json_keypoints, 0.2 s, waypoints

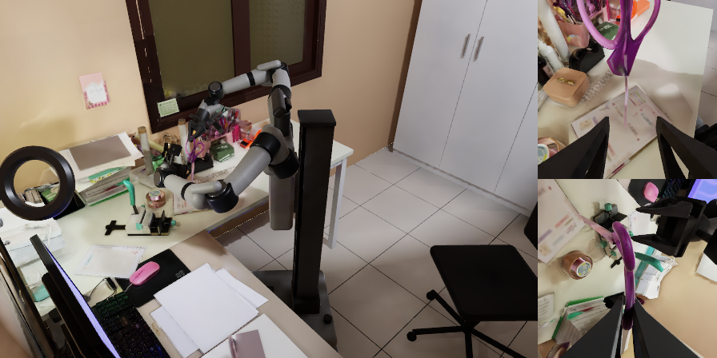R 400 -188 299, 42 65 -63, 14 64 76, 7. L 418 -63 222, -38 -80 -46, -91 42 1, 43. Base. Camera 127 1309 1111, -3 -82 -56, -100 4 0
{"right": {"points": [349.2, -265.8, 374.6, 397.9, -196.2, 288.8, 401.8, -178.8, 309.5]}, "left": {"points": [463.3, 33.4, 277.3, 389.2, -49.5, 222.5, 446.0, -76.1, 221.7]}, "base": [0.0, 0.0, 0.000]}

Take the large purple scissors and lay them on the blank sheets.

{"right": {"points": [349.1, -265.7, 374.8, 398.4, -193.9, 291.6, 401.2, -181.2, 306.7]}, "left": {"points": [466.2, 28.5, 278.7, 391.2, -54.1, 224.4, 448.6, -81.5, 223.9]}}
